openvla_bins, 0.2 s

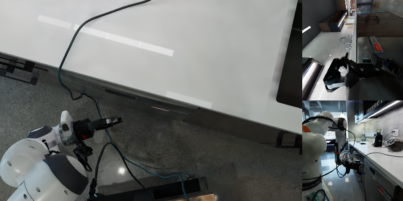R -115 69 1127, 96 -28 -5, 8 10 99, 88. Camera 1074, 0 -15 -99

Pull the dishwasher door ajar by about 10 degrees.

115 124 150 148 138 93 255
